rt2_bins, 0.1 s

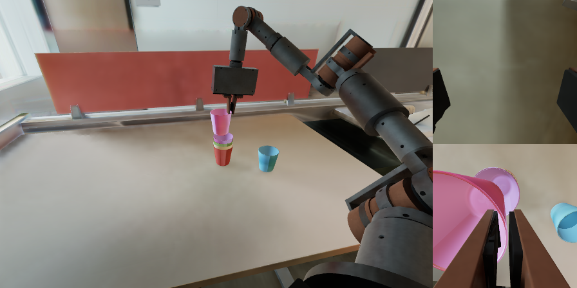R 665 -499 227, 2 9 -100, -42 -90 -9, 6. L 440 501 -473, 40 9 -91, 1 -100 -9, 72. Base. Head -36 29. Camera 129 -41 476, 70 -52 -49, -59 -81 0

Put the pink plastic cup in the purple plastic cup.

0 128 129 128 128 128 129 255 128 128 128 128 128 128 2 128 128 128 128 128
